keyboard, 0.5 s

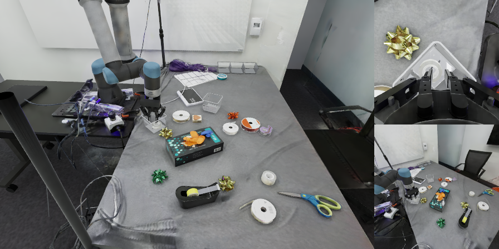R -184 628 847, -9 100 0, -99 -9 5, 25. Camera 683, 0 62 79, 100 0 0

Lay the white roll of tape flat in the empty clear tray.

> f2 w2
